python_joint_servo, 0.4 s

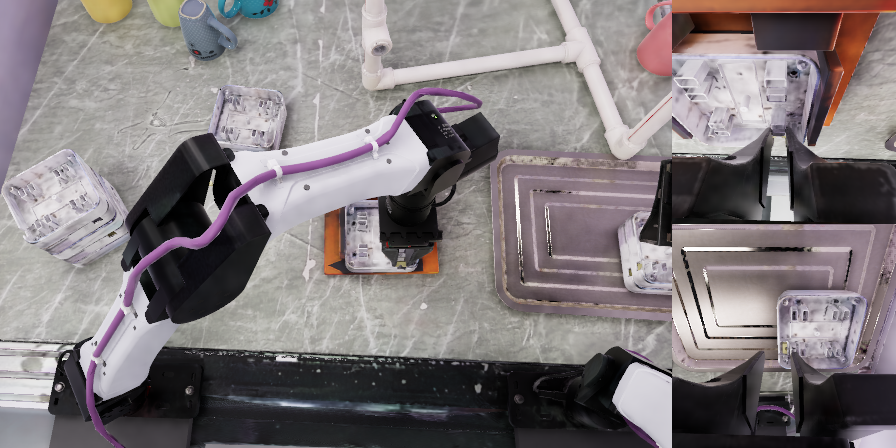R joints -25 68 47 -49 -8 -22, 208 -393 105, 37 -3 -93, -4 -100 1, 30. L joints -57 131 106 -67 2 -59, 192 -66 35, -4 1 -100, 3 -100 -1, 16. Camera -2 7 706, 34 3 -94, 3 -100 -2
right.servo_j([-0.444, 1.190, 0.828, -0.859, -0.135, -0.385])
right.gripper.move(0.030)
left.servo_j([-1.002, 2.295, 1.848, -1.163, 0.032, -1.033])
left.gripper.move(0.016)

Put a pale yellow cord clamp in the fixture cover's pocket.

left.servo_j([-1.005, 2.295, 1.846, -1.163, 0.032, -1.038])
left.gripper.move(0.011)
